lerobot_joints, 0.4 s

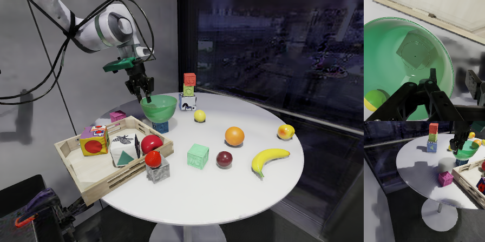R joints 10 23 12 -104 -21 125 16, 615 190 126, 7 -20 -98, -33 92 -22, 44. Camera 259 -419 401, 60 64 -48, 72 -69 -1
{"j1.pos": 10.4, "j2.pos": 23.3, "j3.pos": 11.5, "j4.pos": -104.4, "j5.pos": -21.0, "j6.pos": 125.3, "j7.pos": 15.7, "grip.pos": 50}

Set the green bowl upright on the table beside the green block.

{"j1.pos": 10.4, "j2.pos": 23.2, "j3.pos": 11.5, "j4.pos": -104.5, "j5.pos": -21.0, "j6.pos": 125.3, "j7.pos": 15.8, "grip.pos": 4}
